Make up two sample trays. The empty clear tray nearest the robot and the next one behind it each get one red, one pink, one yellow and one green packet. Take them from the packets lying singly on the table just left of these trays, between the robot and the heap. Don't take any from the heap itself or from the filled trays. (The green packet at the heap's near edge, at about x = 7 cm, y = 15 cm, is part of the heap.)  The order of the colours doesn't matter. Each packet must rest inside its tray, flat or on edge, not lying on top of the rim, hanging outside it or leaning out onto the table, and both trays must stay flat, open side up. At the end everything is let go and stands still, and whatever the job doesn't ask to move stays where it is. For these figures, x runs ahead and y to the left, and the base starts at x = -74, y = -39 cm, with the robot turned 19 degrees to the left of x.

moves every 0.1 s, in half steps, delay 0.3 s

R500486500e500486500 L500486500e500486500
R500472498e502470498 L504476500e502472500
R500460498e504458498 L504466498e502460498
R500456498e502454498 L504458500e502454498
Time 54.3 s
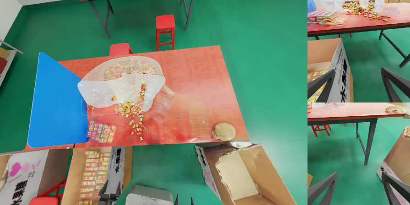C572 R537714150513540591599500486089e510698000 L412708170509534594599502490089e400700010 E500540

R500454498e502454498 L504456500e502454500
R500454498e502454498 L504456500e500454500
R500454498e502454498 L504456500e500454498
R502454498e502454498 L504456500e500454500
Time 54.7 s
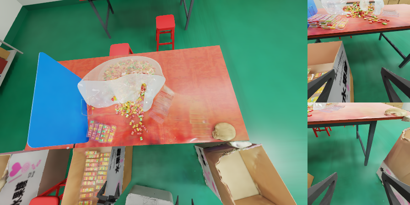C572 R537709150513540591599500486089e510693000 L412702170509534594599502490089e400694010 E500540

R502454498e502454498 L502454500e502454500
R500452500e502454500 L502454500e502454498
R500452500e502454500 L502456498e502454498
R502452500e502454500 L502456498e500454498
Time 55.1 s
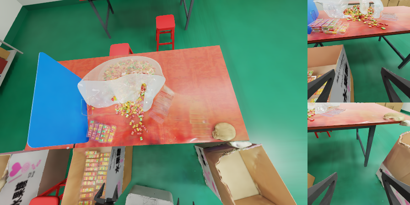C572 R537702150513540591599500486089e510686000 L412696170509534594599502490089e400688010 E500540

R500452498e502454498 L502456500e500454500
R500452498e502452498 L504456500e500454500
R500452500e500452500 L504454500e502454500
R500454500e500454500 L502454500e502454500
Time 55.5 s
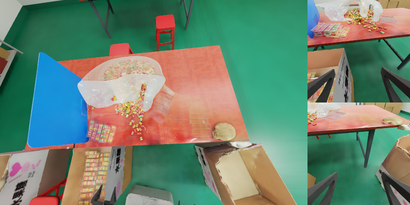C572 R537695150513540591599500486089e510679000 L412689170509534594599502490089e400681010 E500540

R500454500e500454500 L502454500e500454500
R500454500e502454498 L502456500e500454500
R500454498e502454498 L502456500e500454500
R500454498e502454498 L502456500e502454500
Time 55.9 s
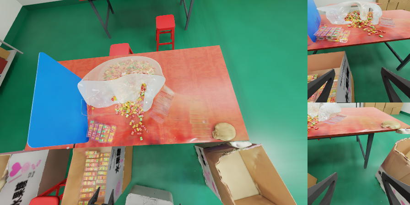C572 R537688150513540591599500486089e510672000 L412682170509534594599502490089e400674010 E500540

R500454500e500454500 L502456500e502454500
R500454500e500454500 L502456500e502454500
R500452500e500454500 L502454500e500454500
R500454500e502454500 L502454500e500454500
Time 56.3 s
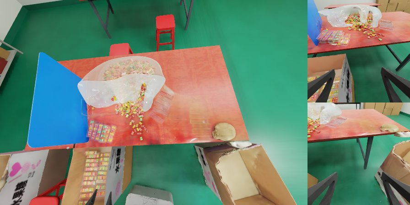C572 R537681150513540591599500486089e510665000 L412675170509534594599502490089e400667010 E500540

R502454500e502454500 L502454500e500454498
R500454500e502454498 L502456500e500454498
R500454498e500452498 L502456498e500454498
R500454498e500454498 L500454500e500454500
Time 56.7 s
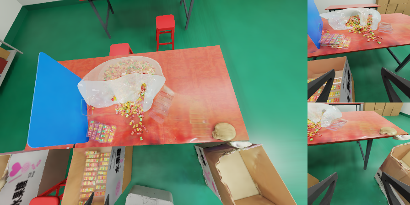C572 R537674150513540591599500486089e510658000 L412668170509534594599502490089e400660010 E500540

R500454500e500454500 L500454500e500454500
R500454500e502454500 L502454500e502454500
R500454500e502454500 L502454500e502454500
R500454498e500454498 L500454500e500454500
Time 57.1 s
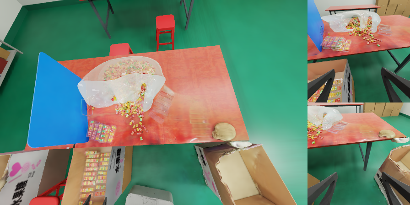C572 R537667150513540591599500486089e510651000 L412661170509534594599502490089e400653010 E500540

R500454500e500454500 L500454500e500454500
R500454500e500454500 L500456500e500454500
R500454500e502454500 L500456500e500454500
R500454498e502454498 L500454500e500454500
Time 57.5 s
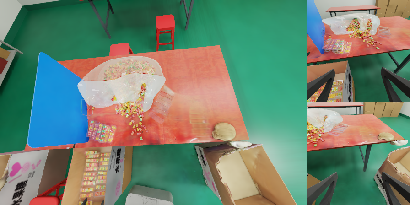C572 R537660150513540591599500486089e510644000 L412654170509534594599502490089e400646010 E500540

R500454498e500454498 L502454500e500454500
R502454500e500454500 L502454500e500454500
R502452500e500454500 L500454500e500452500
R500454500e502454500 L500454500e500454500
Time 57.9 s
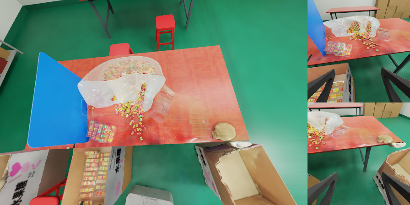C572 R537653150513540591599500486089e510637000 L412647170509534594599502490089e400639010 E500540

R500454500e502454500 L500454500e500454500
R500454500e502454500 L500456500e500454500
R500454500e500454498 L502456500e502454500
R500454500e500454498 L502454500e500454500
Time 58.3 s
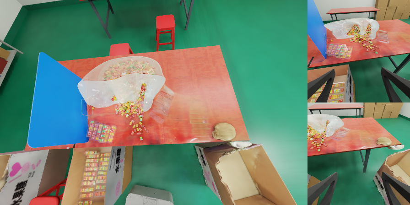C572 R537646150513540591599500486089e510630000 L412640170509534594599502490089e400632010 E500540

R500454498e500454498 L500454500e500454500
R500454498e500454498 L500454500e500454500
R500454500e502454500 L500456500e500454500
R502454500e502454500 L500454500e500454500
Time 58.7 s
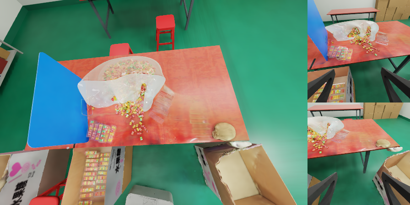C572 R537639150513540591599500486089e510623000 L412633170509534594599502490089e400625010 E500540

R500454500e502454500 L500454500e500454500
R500454498e500454498 L500454500e502454500
R502454500e500454500 L502454500e502454500
R500454500e500454500 L502454500e500454498
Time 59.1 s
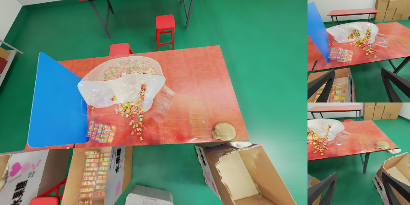C572 R537632150513540591599500486089e510616000 L412626170509534594599502490089e400618010 E500540

R500454500e502454500 L500454500e500454498
R500454498e502454498 L500454500e500454500
R500454500e500454500 L500456500e500454498
R500454500e500454500 L502456500e500454498
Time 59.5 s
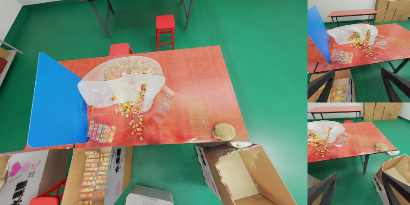C572 R537625150513540591599500486089e510609000 L412619170509534594599502490089e400611010 E500540

R500454500e500454500 L502456500e500454498
R500466498e502466498 L500466500e500466498
R500480500e502480498 L500480498e500480498
R500492500e502490500 L500492498e500490498
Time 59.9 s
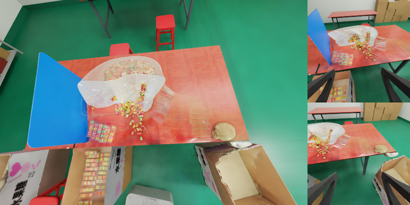C572 R537618150513540591599500486089e510603000 L412612170509534594599502490089e400604010 E500540

R500496500e500494500 Le500494500
Re500494498 Le500494500
Re500494500 Le502496500
hold
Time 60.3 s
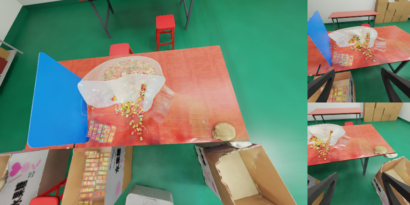C572 R537614150513539591599500486089e510599000 L412609170509534594599502490089e400601011 E500540

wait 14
B505499500
B510497500
B514496500
B518495500
B519494500
B519494501
B519494500
B519494500
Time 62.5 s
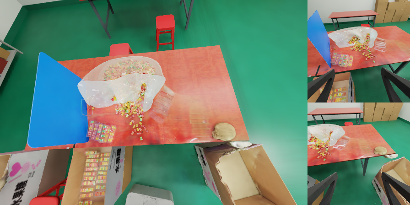C572 R538614153513539591599500486089e511599000 L413609173509534594599502490089e401601013 E500540

B520494500
B520494500
B520494500
B520494500
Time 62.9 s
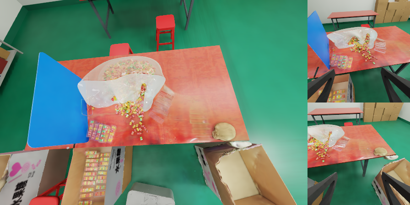C572 R540614158513539591599500486089e513599001 L414609177509534594599502490089e403601018 E500540

B519494500
B519494500
B519494500
B519494500
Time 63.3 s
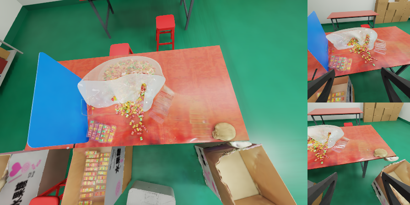C572 R542614162513539591599500486089e514599006 L416609182509534594599502490089e405601023 E500540

B519494500
B519494500
B519494500
B519494500
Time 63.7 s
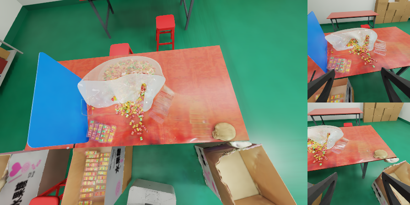C572 R543614167513539591599500486089e516599011 L418609187509534594599502490089e407601027 E500540

B520494500
B520494500
B520494500
B520494500
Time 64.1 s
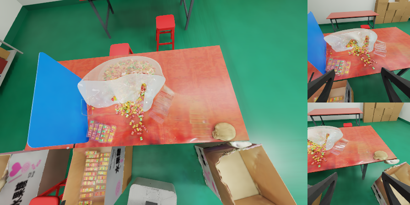C572 R545614172513539591599500486089e518599015 L420609191509534594599502490089e408601032 E500540

B519494500
B519494500
B519494500
B519494500
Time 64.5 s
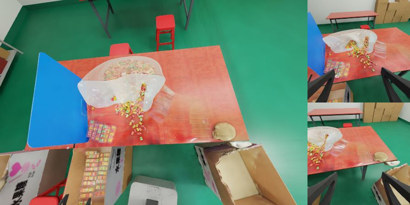C572 R547614176513539591599500486089e520599020 L422609196509534594599502490089e410601037 E500540

B519494500
B519494500
B519494500
B520494500
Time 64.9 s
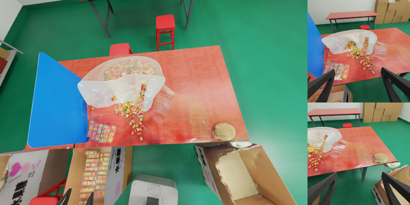C572 R549614181513539591599500486089e522599025 L424609201509534594599502490089e412601041 E500540

B520494500
B520494500
B520493500
B519493500
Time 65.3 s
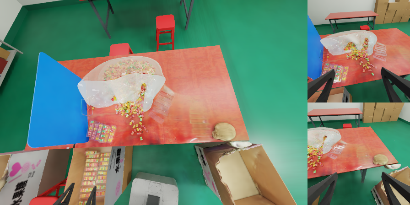C572 R551614185513539591599500486089e524599029 L425609205509534594599502490089e414601046 E500540

B519494500
B519494500
B519494500
B519494500
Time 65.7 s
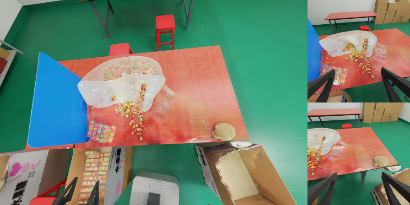C572 R553614190513539591599500486089e526599034 L427609210509534594599502490089e416601051 E500540

B519494500
B519494500
B520494500
B520494500
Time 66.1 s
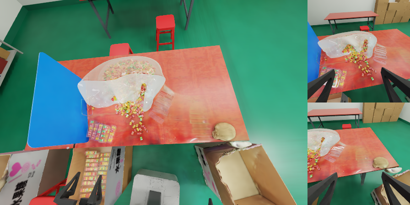C572 R554614195513539591599500486089e527599038 L429609214509534594599502490089e418601055 E500540

B520494500
B519494500
B519494500
B519494500
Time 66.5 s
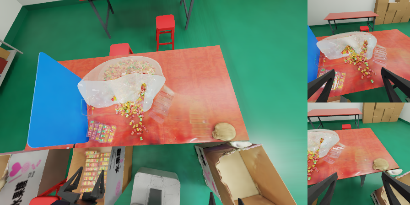C572 R556614199513539591599500486089e529599043 L431609219509534594599502490089e420601060 E500540

B519494500
B520494500
B520494500
B520494500
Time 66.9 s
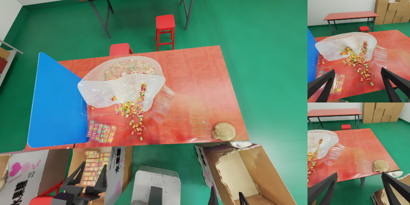C572 R558614204513539591599500486089e531599048 L433609224509534594599502490089e421601064 E500540

B519494500
B519494500
B519494500
B519494500
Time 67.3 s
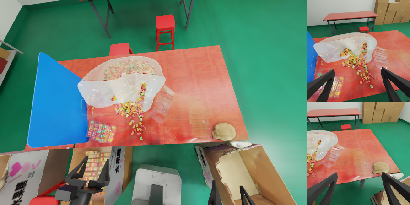C572 R560614209513539591599500486089e533599052 L435609229509534594599502490089e423601069 E500540

B519494500
B519494500
B519494500
B520494500
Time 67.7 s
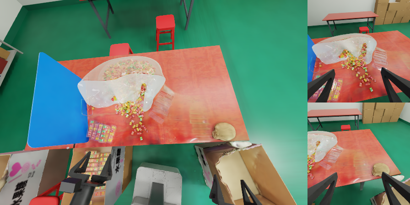C572 R562614213513539591599500486089e535599057 L437609233509534594599502490089e425601074 E500540

B520493500
B520493500
B520493500
B519494500
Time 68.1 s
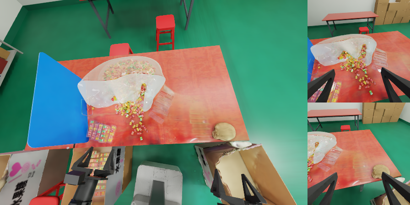C572 R564614218513539591599500486089e537599062 L438609238509534594599502490089e427601078 E500540

B519494500
B519494500
B519494500
B519494500
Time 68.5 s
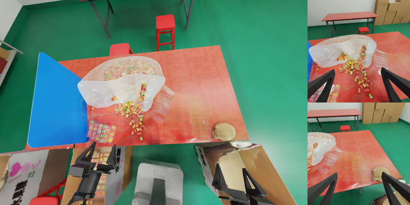C572 R566614223513539591599500486089e539599066 L440609242509534594599502490089e429601083 E500540

B519494500
B520494500
B520494500
B520494500
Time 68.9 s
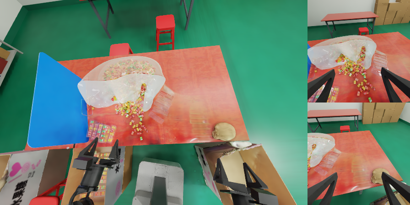C572 R568614227513539591599500486089e541599071 L442609247509534594599502490089e431601088 E500540

B519494500
B519494500
B519494500
B519494500
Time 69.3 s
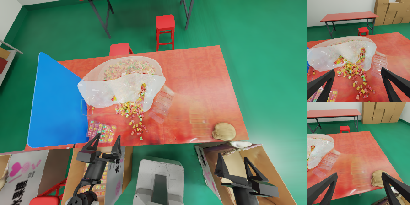C572 R569614232513539591599500486089e542599076 L444609252509534594599502490089e433601092 E500540

B520494500
B520494500
B520494500
B519494500
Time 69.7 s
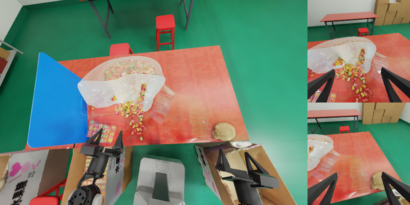C572 R571614237513539591599500486089e544599080 L446609256509534594599502490089e434601097 E500540

B519494500
B519494500
B519494500
B519494500
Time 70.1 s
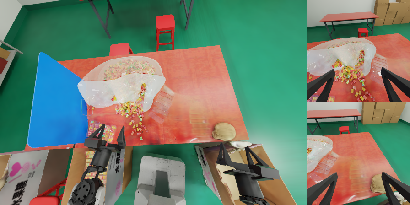C572 R573614241513539591599500486089e546599085 L448609261509534594599502490089e436601102 E500540

B519494500
B519494500
B520494500
B520494500
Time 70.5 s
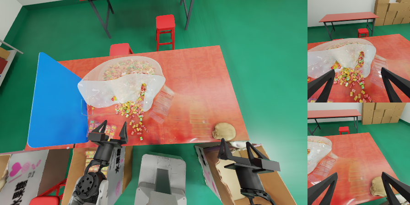C572 R575614246513539591599500486089e548599090 L450609266509534594599502490089e438601106 E500540

B520494500
B520494500
B519494500
B519494500
